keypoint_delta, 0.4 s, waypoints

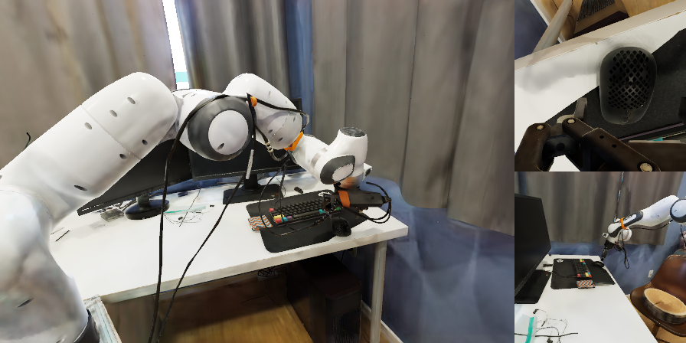R 264 465 797, 4 95 31, -99 -1 14, 88. Camera 533, -3 32 95, 100 9 0

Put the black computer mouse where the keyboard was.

R500555525500503490501504492
